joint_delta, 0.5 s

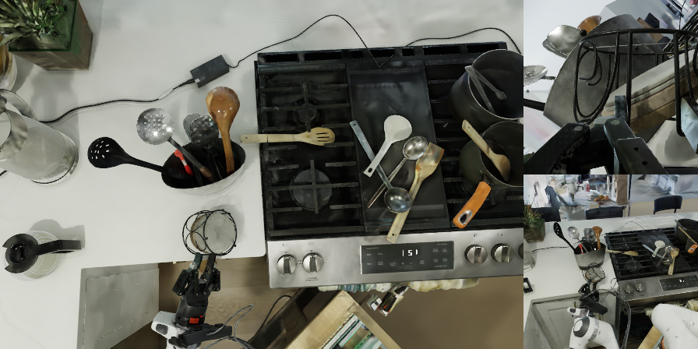R joints -70 -75 108 -141 -45 136 14, 505 6 58, 52 -83 21, -44 -47 -76, 38. Camera 422 -114 942, 16 -15 -98, -69 -73 0

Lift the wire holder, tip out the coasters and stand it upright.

R491454543509416489393462
